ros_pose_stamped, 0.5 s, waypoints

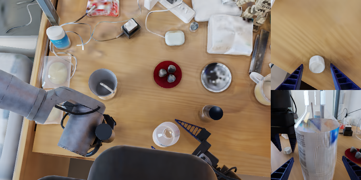R 202 -74 95, 56 83 -7, 83 -56 0, 94. L 178 111 18, -1 0 -100, 71 -70 0, 54. Camera 144 0 1119, 16 2 -99, 13 -99 0
right_pose: {position: {x: 0.2019, y: -0.0740, z: 0.0954}, orientation: {x: -0.647, y: -0.343, z: -0.601, w: 0.320}}
right_gripper: {position: 0.0941}
left_pose: {position: {x: 0.1783, y: 0.1110, z: 0.0176}, orientation: {x: 0.923, y: 0.385, z: -0.004, w: 0.000}}
left_gripper: {position: 0.0542}

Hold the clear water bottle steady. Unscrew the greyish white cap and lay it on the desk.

right_pose: {position: {x: 0.1911, y: -0.0897, z: 0.1008}, orientation: {x: -0.645, y: -0.345, z: -0.600, w: 0.322}}
right_gripper: {position: 0.0951}
left_pose: {position: {x: 0.1795, y: 0.1110, z: 0.0477}, orientation: {x: 0.923, y: 0.384, z: -0.003, w: 0.001}}
left_gripper: {position: 0.0557}
